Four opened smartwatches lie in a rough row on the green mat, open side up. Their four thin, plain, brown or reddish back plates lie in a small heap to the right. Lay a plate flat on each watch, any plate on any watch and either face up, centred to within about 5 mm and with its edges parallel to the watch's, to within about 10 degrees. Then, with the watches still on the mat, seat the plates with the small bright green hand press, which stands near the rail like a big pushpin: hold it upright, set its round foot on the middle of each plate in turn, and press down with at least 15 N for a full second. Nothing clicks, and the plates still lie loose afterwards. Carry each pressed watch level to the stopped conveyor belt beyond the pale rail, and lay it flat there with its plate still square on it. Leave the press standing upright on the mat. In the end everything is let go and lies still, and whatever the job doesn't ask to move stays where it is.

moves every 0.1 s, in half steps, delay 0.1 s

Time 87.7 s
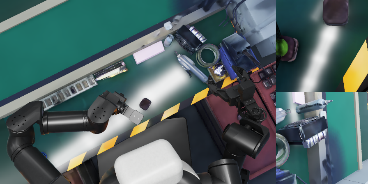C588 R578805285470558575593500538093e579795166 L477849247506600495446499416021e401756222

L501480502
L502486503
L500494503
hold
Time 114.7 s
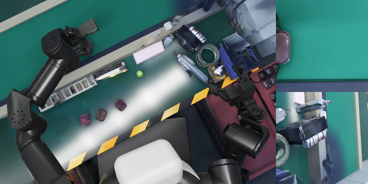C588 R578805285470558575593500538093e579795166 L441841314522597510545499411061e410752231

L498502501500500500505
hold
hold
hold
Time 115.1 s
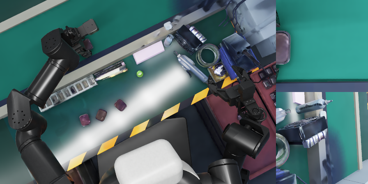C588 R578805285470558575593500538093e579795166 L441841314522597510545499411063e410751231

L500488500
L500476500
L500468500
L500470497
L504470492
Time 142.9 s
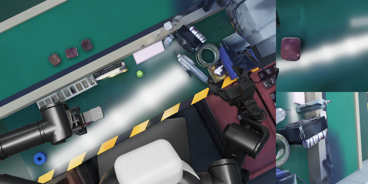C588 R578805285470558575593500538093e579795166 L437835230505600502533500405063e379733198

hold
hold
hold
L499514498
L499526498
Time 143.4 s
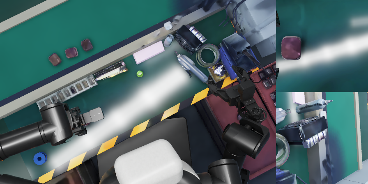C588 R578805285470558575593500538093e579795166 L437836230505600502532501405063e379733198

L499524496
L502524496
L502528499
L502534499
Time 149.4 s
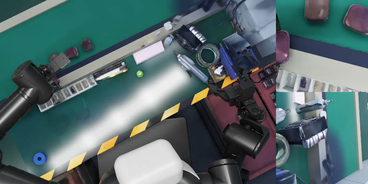C588 R578805285470558575593500538093e579795166 L401834279499600505570505429050e384733210

L439506555501468494500e518524526
L444510542498472494500e518524522
L455512529498474494500e517522520
L466512521499478496500e514520517
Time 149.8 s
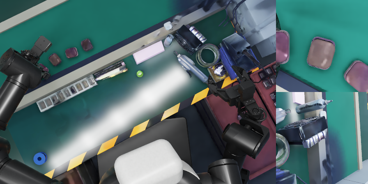C588 R578805285470558575593500538093e579795166 L390835287501600505583502444050e387737214

L476510512499484496500e511514512
L487508506498490497500e509510509
L497506502e506506505
L502504503
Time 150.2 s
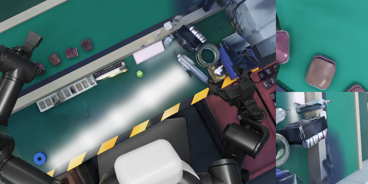C588 R578805285470558575593500538093e579795166 L387836288503600504586500449050e389739215

hold
hold
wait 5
L500512500
L500524500
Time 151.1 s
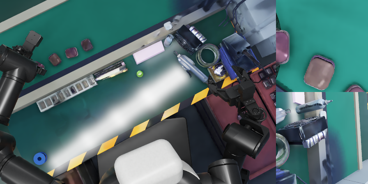C588 R578805285470558575593500538093e579795166 L387838288503600504586500449050e389740216

L500520500
L500514500
L501514502
L500512500502500499515
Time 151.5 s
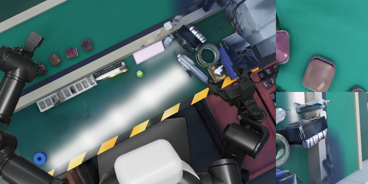C588 R578805285470558575593500538093e579795166 L387841288503600504586500449050e390741216

L501506502502500499514
L498500501500500500512
L497500500500500500505
hold
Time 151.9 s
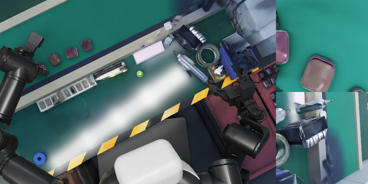C588 R578805285470558575593500538093e579795166 L387841288503600504586499449063e390742216

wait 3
L500488500
L500476500
L500470500
L500470500
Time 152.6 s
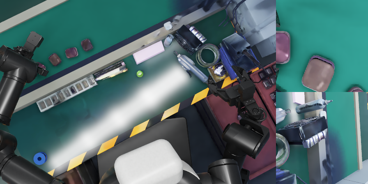C588 R578805285470558575593500538093e579795166 L388838288503600504586499449063e389740216

L499470498
L500468500
L497468500
L498472501
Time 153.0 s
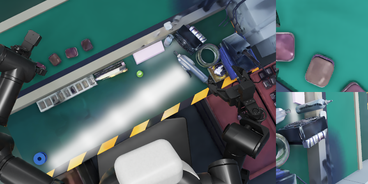C588 R578805285470558575593500538093e579795166 L388831288503600504586499449063e388737215

L497472500
L500472500
L500476500e496476501
L500488500e498482501
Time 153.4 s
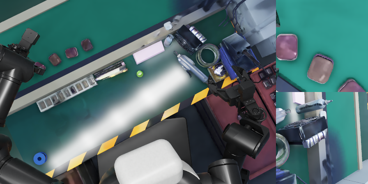C588 R578805285470558575593500538093e579795166 L388827288504600504586499449063e387735215

L494494499
L497498500
hold
hold
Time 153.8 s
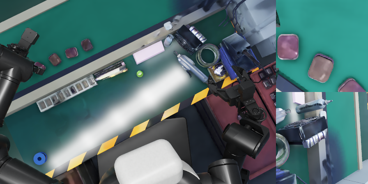C588 R578805285470558575593500538093e579795166 L388826288503600504586499449063e387733215

hold
hold
hold
hold
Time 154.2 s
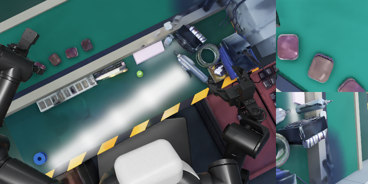C588 R578805285470558575593500538093e579795166 L388826288503600504586499449063e387733215

hold
hold
hold
hold
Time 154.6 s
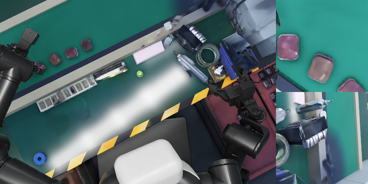C588 R578805285470558575593500538093e579795166 L388826288503600504586499449063e387733215

hold
hold
hold
hold
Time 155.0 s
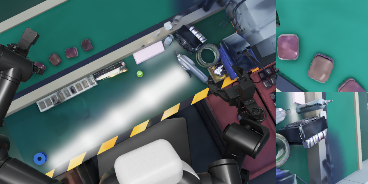C588 R578805285470558575593500538093e579795166 L388826288503600504586499449063e387733215

done
